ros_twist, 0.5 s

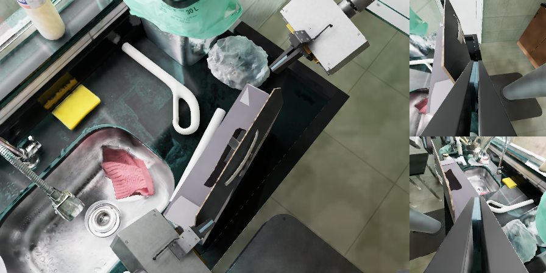R 491 -293 283, 26 78 -57, 95 -31 1, 0. L 398 36 262, -10 -81 -57, -99 12 0, 0. Camera 357 86 940, 21 -25 -94, -76 -65 0

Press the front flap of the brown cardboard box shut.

right_twist: {linear: {x: 0.000, y: 0.000, z: 0.000}, angular: {x: 0.00, y: 0.00, z: 0.00}}
right_gripper: {position: 0.000}
left_twist: {linear: {x: 0.039, y: 0.008, z: -0.037}, angular: {x: 0.00, y: 0.00, z: 0.00}}
left_gripper: {position: 0.000}
